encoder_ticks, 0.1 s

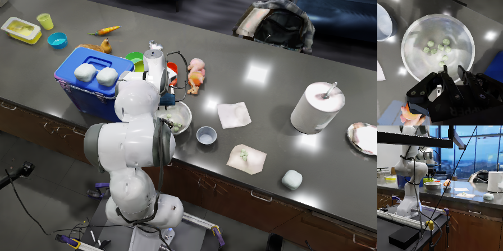R joints 15 0 2 -130 -1 129 0, 496 145 130, -1 -2 -100, -30 95 -1, 32. Camera -138 -203 1141, 49 16 -86, 32 -95 0
2215,2046,2072,573,2040,3519,2042,32

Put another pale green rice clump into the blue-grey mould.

2205,2114,2066,549,2052,3622,2015,32
